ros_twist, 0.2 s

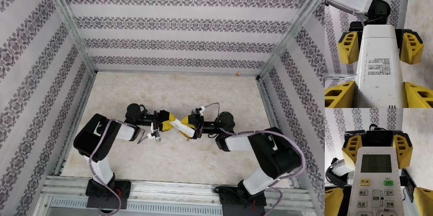R 254 -26 177, -1 100 -1, -3 -1 -100, 82. L 276 22 178, -5 -100 0, -3 0 -100, 53. Camera -88 45 872, 53 3 -85, 5 -100 -1

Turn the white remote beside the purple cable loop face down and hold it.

right_twist: {linear: {x: -0.001, y: 0.000, z: 0.002}, angular: {x: 0.01, y: 0.03, z: 0.00}}
right_gripper: {position: 0.084}
left_twist: {linear: {x: 0.000, y: 0.000, z: 0.000}, angular: {x: 0.00, y: 0.00, z: 0.00}}
left_gripper: {position: 0.038}
